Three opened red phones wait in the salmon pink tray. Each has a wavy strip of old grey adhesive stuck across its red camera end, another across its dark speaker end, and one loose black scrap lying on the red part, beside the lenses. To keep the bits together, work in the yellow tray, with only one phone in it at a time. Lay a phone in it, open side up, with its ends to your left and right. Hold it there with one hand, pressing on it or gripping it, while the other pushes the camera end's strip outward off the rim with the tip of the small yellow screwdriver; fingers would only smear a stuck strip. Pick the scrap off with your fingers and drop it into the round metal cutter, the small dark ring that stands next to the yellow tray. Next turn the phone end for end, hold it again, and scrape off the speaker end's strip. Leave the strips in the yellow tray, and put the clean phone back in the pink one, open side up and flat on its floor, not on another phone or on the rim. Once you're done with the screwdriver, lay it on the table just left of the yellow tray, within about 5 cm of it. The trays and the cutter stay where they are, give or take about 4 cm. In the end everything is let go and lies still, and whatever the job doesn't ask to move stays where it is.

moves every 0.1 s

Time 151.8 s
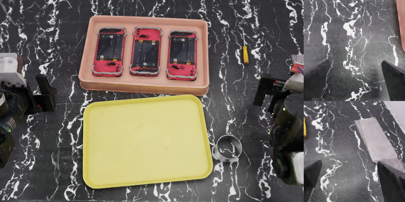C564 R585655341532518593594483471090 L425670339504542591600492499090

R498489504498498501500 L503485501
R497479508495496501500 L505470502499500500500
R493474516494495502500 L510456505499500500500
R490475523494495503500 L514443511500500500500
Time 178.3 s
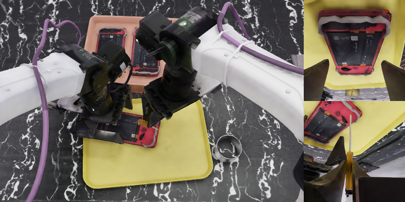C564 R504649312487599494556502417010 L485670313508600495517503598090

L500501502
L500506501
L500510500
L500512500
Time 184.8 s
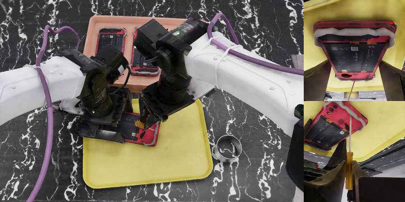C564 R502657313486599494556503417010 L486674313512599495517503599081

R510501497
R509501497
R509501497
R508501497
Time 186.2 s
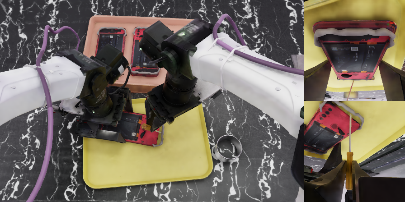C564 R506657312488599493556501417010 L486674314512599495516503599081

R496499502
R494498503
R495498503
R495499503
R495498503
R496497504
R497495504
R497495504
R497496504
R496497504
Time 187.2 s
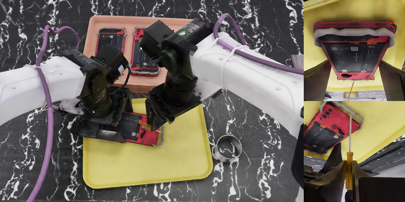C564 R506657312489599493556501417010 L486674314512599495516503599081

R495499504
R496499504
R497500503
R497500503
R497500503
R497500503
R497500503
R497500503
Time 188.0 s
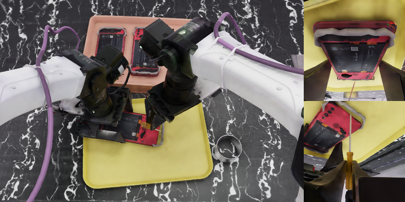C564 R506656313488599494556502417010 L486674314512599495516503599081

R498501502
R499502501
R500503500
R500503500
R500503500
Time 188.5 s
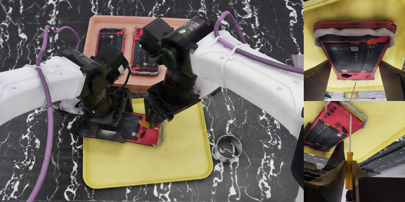C564 R506656314488599494556502417010 L486674314512599495516503599081

R500503499
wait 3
R501501498
R501503498
R502505498 L499499501
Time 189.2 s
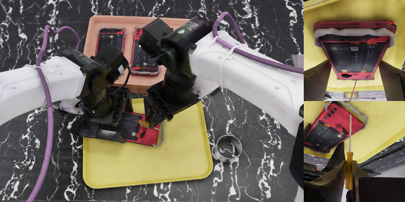C564 R505656314488599494556502417010 L486674314512599495516503599081

R503508497 L499498500
R507508496 L499498500
R510507495 L499498501
R515505495 L500498501
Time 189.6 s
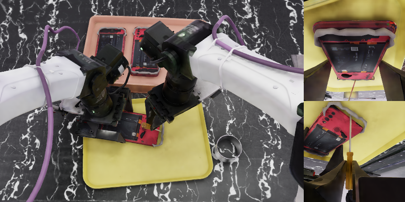C564 R506658314488599494556502417010 L486674314512599495517503599081

R518502495 L500498501
R523501493 L500498501500499500514
R526501493 L500498501500499500510
R529502492 L500491501500499500509
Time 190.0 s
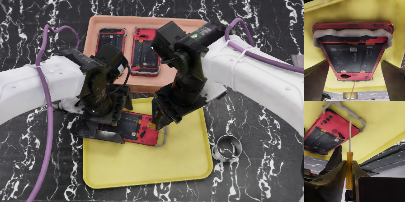C564 R510658313484598494556504417010 L485674314511599496516502599089

R529501492500499497490 L502484499
R529501492500499497490 L503471498499502498500
R529501492500499497490 L504461497499503498500
R529501491500499496490 L503461496499510498500
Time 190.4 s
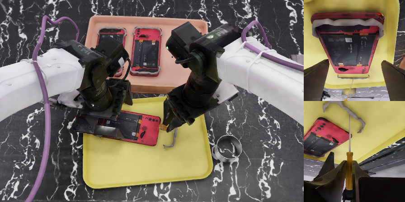C564 R516659312483598493556504417011 L486669316510599495517503599089

R529501491501499496490 L502463495499515498500
R524501492501499496490 L501473492499533498500
R519501492501499496490 L500482490499548498500
R515489494500499496490 L500490489498560498500
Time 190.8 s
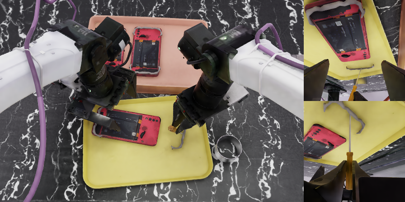C564 R520659312484598493556504417011 L486661317510599496537500593089

R514478495500499497490 L499499487496567499500
R526473500500499497490 L498501485495566500500
R536470508 L498499485496563499500
R540474509 L499496485497554499500
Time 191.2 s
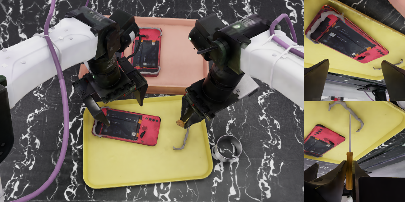C564 R526654314484598493555503416011 L483662317504599490585502553089

R544480508 L499496486497550499500
R544484507500497498490 L501496487497549499500
R546484508500497498490 L502497488497549499500
R534486504501496498490 L501498489497537499500
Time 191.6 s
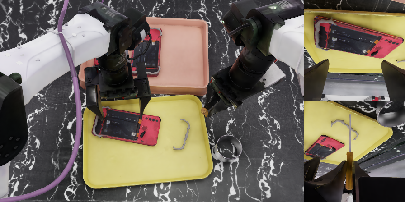C564 R539650319484598493553503415011 L482661317499599489599503513089

R535487505501496498490 L505498488501528499491
R536489505500495498490 L509498488505520499491
R542487509499496499490 L513499489508517498492
R535490507499497498490 L512498489507513497500
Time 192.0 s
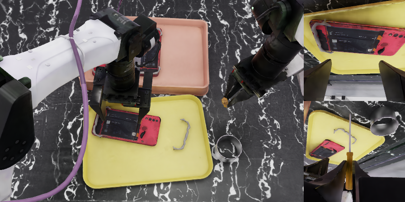C564 R549646324483598496553506416011 L482663314494599490600506493081

R535494506498497498490 L515495492510512495488
R535496504497496498490 L517491496513512493488
R540493507497496498490 L520490495516514493491
R533494506497497498490 L519490496513512493500
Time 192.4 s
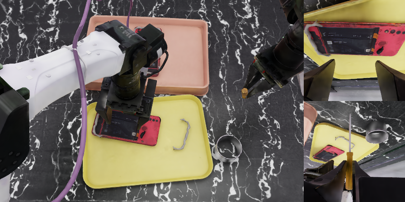C564 R558645328483598496554506416011 L483664313493600498599506485069

R534494504497497498490 L520491496513512492488
R531494502496496498490 L519492498513511492488
R532493504496496498490 L518493497513511492491
R533494504497497498490 L518492497513511492500
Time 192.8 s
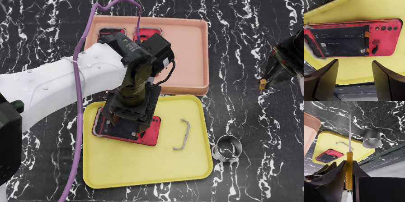C564 R569643333483598496554506416011 L486665311496600508597506475058

R523496498496497498490 L518491498511509492500
R517496495496497498490 L518491498511510491487
R514496495496497499490 L518491498512510491487
R514496497497497499490 L519492497512511491491
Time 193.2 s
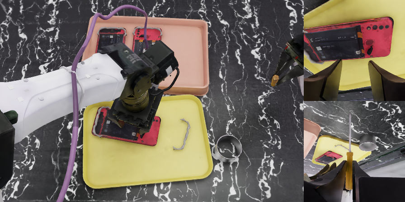C564 R574642335483598496555506417011 L488666310499599515595506468046

R513497498497498499490 L520490497512511491500
R512497497497499498490 L519490499511509491500
R508498495497499498490 L518491498511509491491
R504498494497499498490 L518491497511510490491
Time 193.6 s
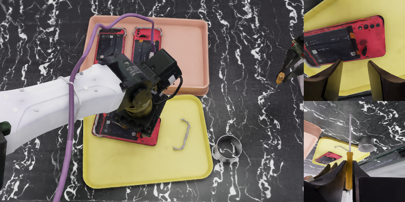C564 R577642336483598496556506417011 L490666310503597522592506462041

R503499493496499498490 L520491496512511490493
R503499494497499498490 L521490497511510490500
R503499494497499498490 L519489500509508490500
R503499494497499499490 L516489501507505491500
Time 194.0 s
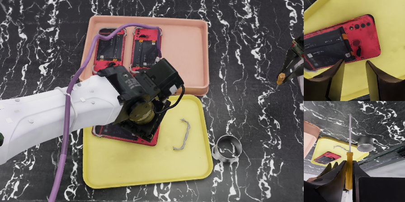C564 R577642335483598495556505417011 L493667309508596528589505456037

R503499495 L512489501505504492500
R502499496 L511489499504503493500
R501500498 L510489499504503494500
L510489498503503494500
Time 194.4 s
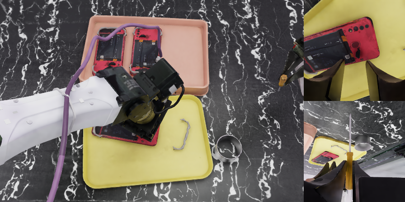C564 R578642334484598492557503418011 L493666309510595529589504455037

L510490498503503494500
L508493498502502496500
L505498498
L502502498
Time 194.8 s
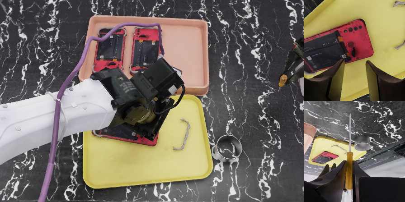C564 R578642334484598492557503418011 L495664309515593533588502453037

L500503498
L500503498
L500503498
L500503499
L500503499
L499503499
L499503499
L499503499
L499503500
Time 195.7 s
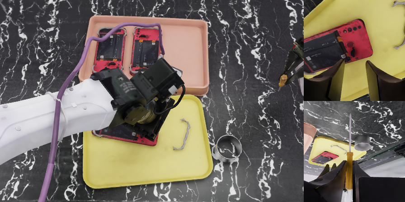C564 R578642334484598492557503418011 L495663309515593532588502453037

L499509501499501501489
L499514502499502501489
L498518502499502501492
L499517503500503500500
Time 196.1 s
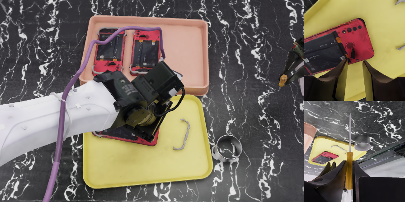C564 R578642334484598492557503418010 L495667309514594531588502452027

L501514504
L502511505
L502510506
L501511505
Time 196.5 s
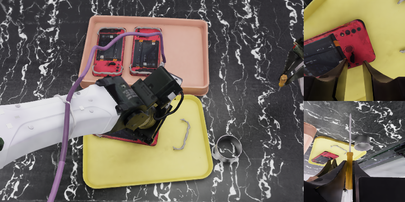C564 R578642334484598492557503418010 L495670309516594531587502450027

L501510505
L500508504
L500505504
L500503504
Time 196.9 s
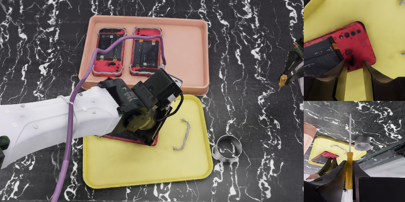C564 R578642334484598492557503418010 L495672309516594531587502450027

L500502504
L499502504
L499502503
L499501503
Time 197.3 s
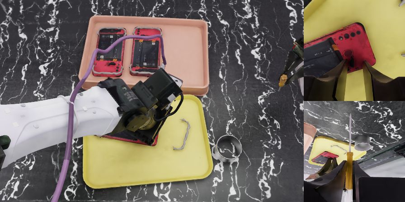C564 R578642334484598492557503418010 L496672309516594531586502450027

L499501502
L499501502
L499501502
L499501502
L499501502
L499501502
L499501502
L499501502
L499501502
L499501502
L499501502500499500473
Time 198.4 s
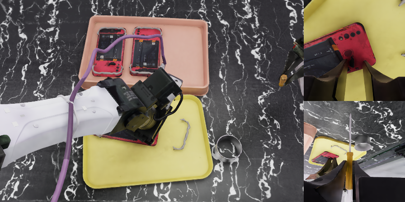C564 R578642334484598492557503418010 L495672309516594531586502450022

L499501502500500500473
L500501501500500500483
L500501499500500501495
L500501499500500501495
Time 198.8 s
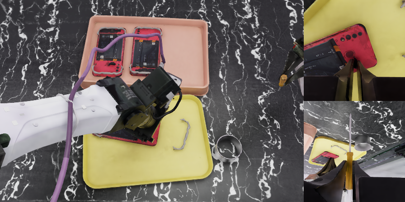C564 R578642334484598492557503418010 L495672310517594531586501450007

L500501499500500501495
L502489499
L504477498
L513462496
L521448495
L532453492501501500495
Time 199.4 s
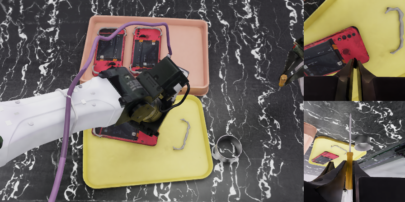C564 R578642334484598492557503418010 L501663311519593531586500449007

L536467487500502501495
L533483484498501504495
L532490483497501505495
L535488486499500504495
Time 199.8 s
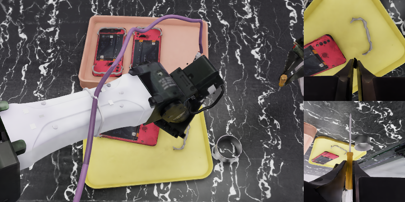C564 R578642334484598492557503418010 L512659308520593530583500444007

L536483487500500502495
L538482488501500501495
L537483487500500502495
L535484488500500502495
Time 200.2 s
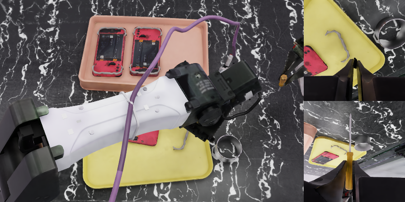C564 R578642334484598492557503418010 L526657305522593529581500441007

L533490487502500502495
L527494487503500501495
L521495488504500501495
L518494490504499500495
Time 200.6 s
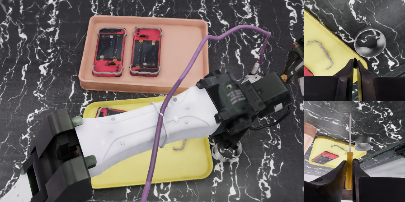C564 R578642334484598492557503418010 L539658302523593529578500438007

L516492494504498499495
L513491496504498498495
L510492496504498498495
L508492496504498498495
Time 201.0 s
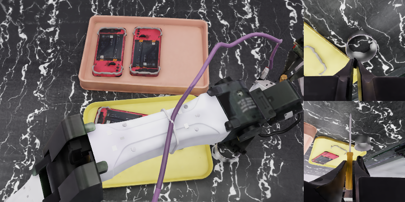C564 R578642334484598492557503418010 L542659301523592531578501437007

L510492497504498497495
L512492498504498496495
L514492499505498496495
L514491499505498496495
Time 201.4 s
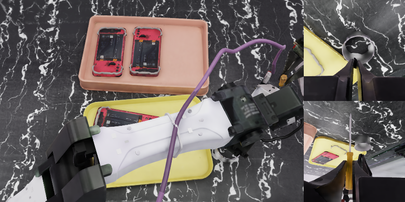C564 R578642334484598492557503418010 L544661300523592532578502437007

L512488500504498496495
L509486500504498495495
L507485501503498496495
L506485501503498496495
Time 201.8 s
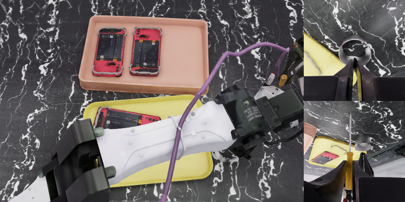C564 R578642334484598492557503418010 L546661300524591533577502437007

L504486500503498497495
L504486500503498497495
L504487499502499497495
L503488500501499497495
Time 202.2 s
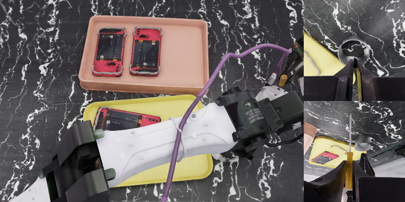C564 R578642334484598492557503418010 L547660300525590535578503438007

L501490501
L499492501
L499493501
L499493501
L499493501
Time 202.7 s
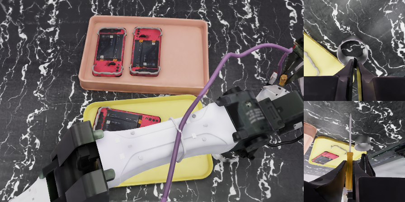C564 R578642334484598492557503418010 L547660300525590535579502438007

L499494501
L499495500
hold
L499502499
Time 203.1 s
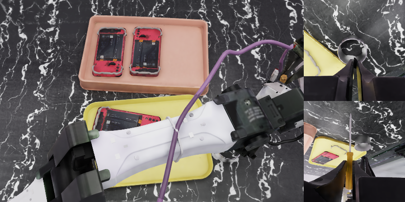C564 R578642334484598492557503418010 L547657300527589536579501438007

L499504499
L499504499
L499504499
L499504499
L499504499
L499504499
L499504499
L499511501
L499517502
L500525504
L503526505
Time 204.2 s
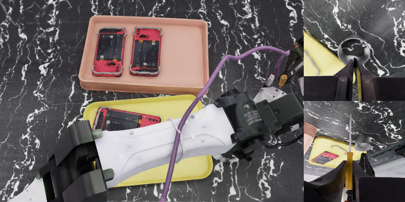C564 R578642334484598492557503418010 L546661299524591535579503438007

L506523507
L506522508
L505516508
L505511507
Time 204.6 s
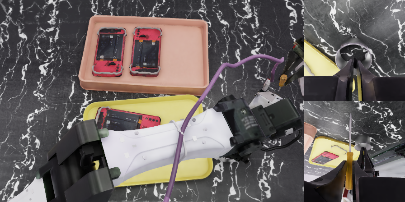C564 R578642334484598492557503418010 L546667299525590535579502438007

L504506506
L504506505
L502506504500501499515
L502506504500501500515
